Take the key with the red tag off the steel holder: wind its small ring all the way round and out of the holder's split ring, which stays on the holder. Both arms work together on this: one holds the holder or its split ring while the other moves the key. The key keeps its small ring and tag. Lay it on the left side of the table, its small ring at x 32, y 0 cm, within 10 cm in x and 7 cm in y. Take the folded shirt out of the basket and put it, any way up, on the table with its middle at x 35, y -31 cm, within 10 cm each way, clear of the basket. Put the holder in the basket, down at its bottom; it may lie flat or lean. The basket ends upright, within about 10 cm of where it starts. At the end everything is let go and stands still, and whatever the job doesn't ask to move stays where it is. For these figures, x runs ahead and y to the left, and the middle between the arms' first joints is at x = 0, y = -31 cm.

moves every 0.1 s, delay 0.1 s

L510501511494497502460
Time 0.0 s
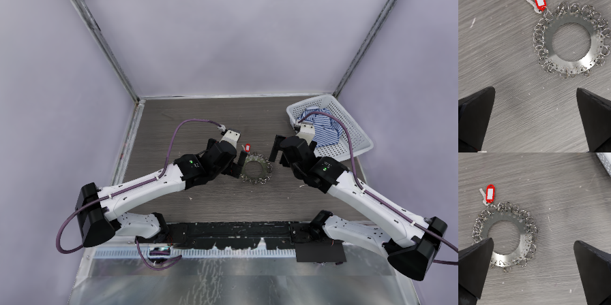C559 R546665349502557582598515487089 L493670344535564569590497457089

L520502522488493504460
L533511540478487506468
L538518552471482506495
L530538553465477507500
L519555548461474509500
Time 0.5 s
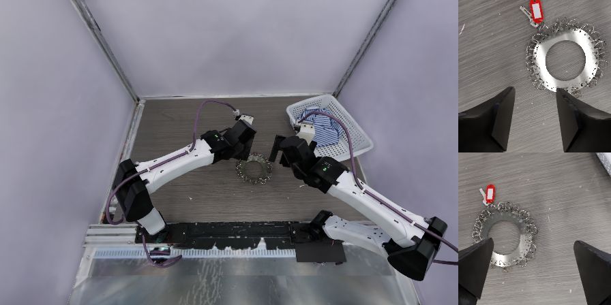C559 R546665349502557582598515487089 L505674359523577559595495469046

L506567534462475509500
L499570523465477509500
L498559510475484507500
L503544505484490505500
L501521496491495503500
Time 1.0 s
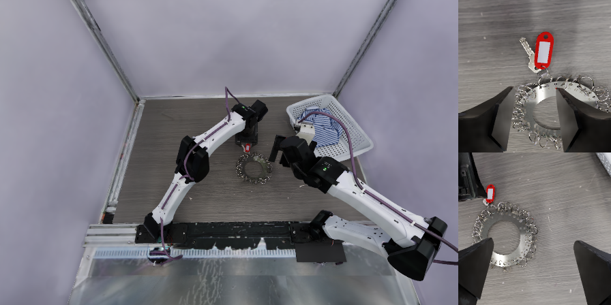C559 R546665349502557582598515487089 L511701379503595530600497498046

L502503493495498501500
L499494491497499501500
L500491494
L500492496
L500495495
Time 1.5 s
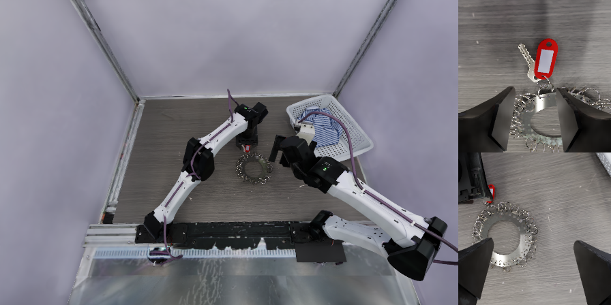C559 R546665349502557582598515487089 L511705379501597525600499501046

L500498495
L500499496
L501499497
L502499499
L503498499
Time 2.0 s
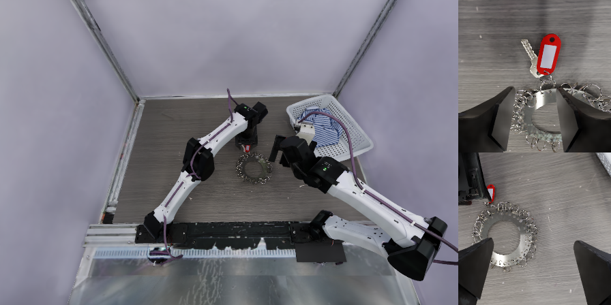C559 R546665349502557582598515487089 L510705378500597524600499502046

L503499500
L502501499
hold
hold
hold
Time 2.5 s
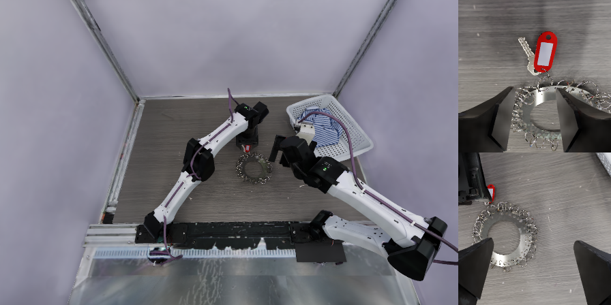C559 R546665349502557582598515487089 L511704377501597524600499501046

L499502501
L499502501
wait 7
L501508504
L502513507502500500500
L503519510
L504520513504500500500
L503513512504500499500
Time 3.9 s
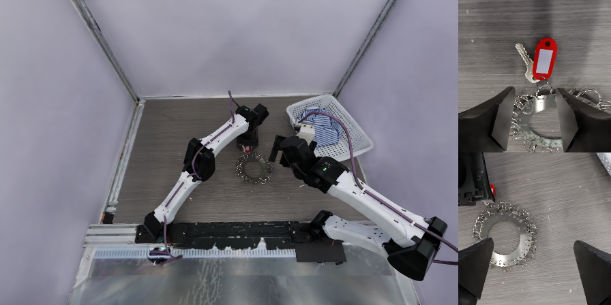C559 R546665349502557582598515487089 L512708378501597524600499501046

L501508509504500500500
L498504507
L498497507503500500500
L498494507503500500500
L497494506
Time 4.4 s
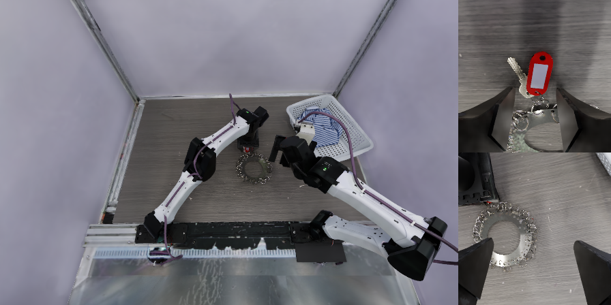C559 R546665349502557582598515487089 L513712379502597525600498501046

L497494505
L497495505
L498495504
L499495503
L501495502
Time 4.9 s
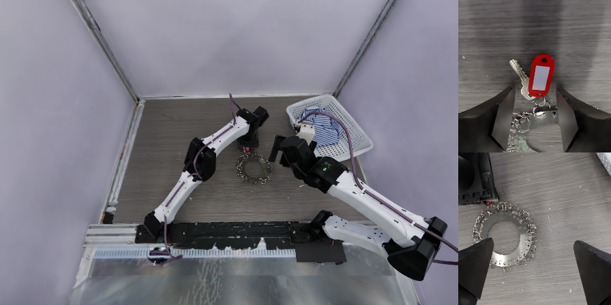C559 R546665349502557582598515487089 L513712380501597526600499501046

L501495502
L501495502
L501496501
L500497500
hold
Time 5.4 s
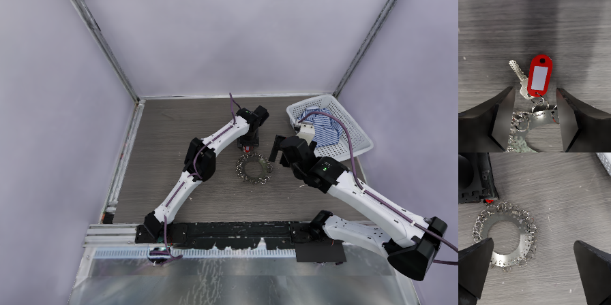C559 R546665349502557582598515487089 L513711380501596527600499501046

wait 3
L500501499
L500502500
L500504499
L500506499
L500508500
L500509500
L500508500
L500507499
L499507499
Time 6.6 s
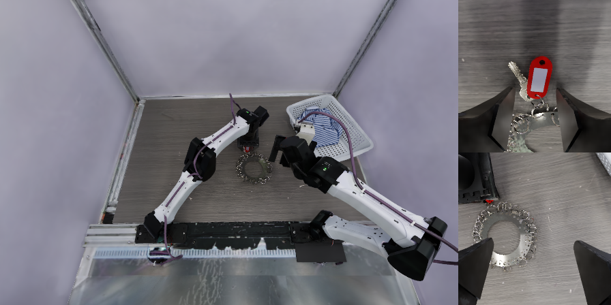C559 R546665349502557582598515487089 L513712380501596527600499501046

L500506499
L500505499
L500505500
L500500500
hold
